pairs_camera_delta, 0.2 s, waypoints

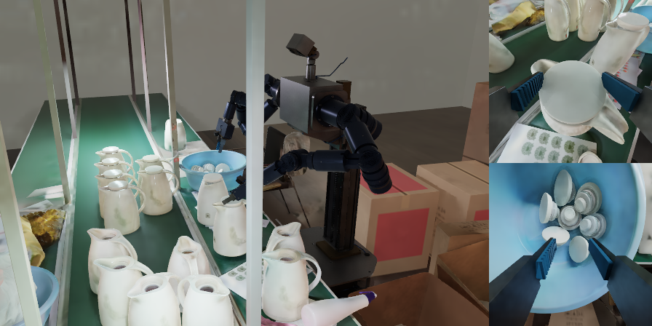R -141 -76 2378, -28 93 23, -34 -32 88, 43. L -50 133 1651, -67 45 60, 52 -30 80, 76. Camera 926, 0 -94 -34

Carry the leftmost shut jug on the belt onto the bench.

R: position x=+1 y=+0 z=+2 rotation rx=+0.1 ry=-0.3 rz=-0.2 grip=-1 | L: position x=-2 y=+6 z=+2 rotation rx=-0.1 ry=+0.0 rz=+0.2 grip=-41
